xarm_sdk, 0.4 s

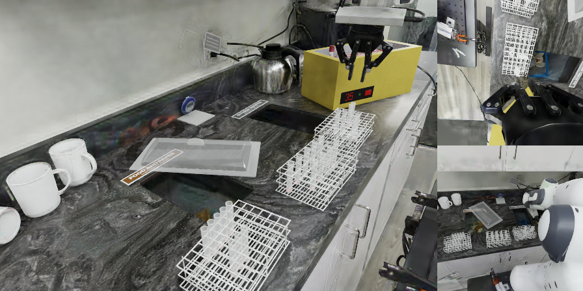R 440 -112 162, 4 -1 -100, 96 28 4, 27. Camera 105 671 414, 66 -57 -49, -68 -73 -7
arm.set_servo_cartesian([439.7, -112.5, 161.5, 177.9, 1.2, 106.0])
arm.set_gripper_position(261)

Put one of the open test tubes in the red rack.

arm.set_servo_cartesian([444.0, -132.7, 121.2, 180.1, -0.1, 98.3])
arm.set_gripper_position(260)
